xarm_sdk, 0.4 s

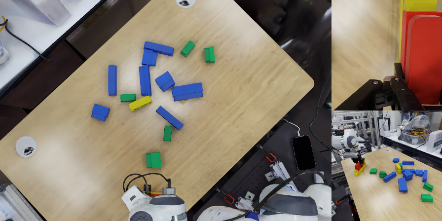R 386 352 61, 0 0 -100, -67 74 0, 32. Camera 520 119 1339, 5 -5 -100, -71 -70 0
arm.set_servo_cartesian([386.0, 351.6, 60.8, -179.9, -0.2, -137.9])
arm.set_gripper_position(309)

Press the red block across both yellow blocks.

arm.set_servo_cartesian([386.2, 351.5, 59.5, -180.0, -0.3, -137.9])
arm.set_gripper_position(56)
